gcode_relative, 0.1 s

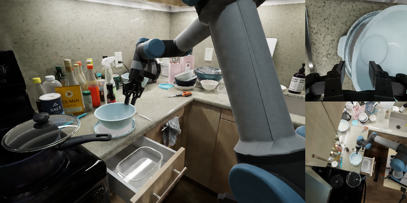R 658 -77 100, 0 40 -91, 0 91 40, 34. Camera 103 429 420, 58 -71 -39, -77 -63 0

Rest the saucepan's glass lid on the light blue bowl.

G91 G1 X-1.4 Y10.8 Z12.9 A-1.8 B-0.2 C0.9 S56.1
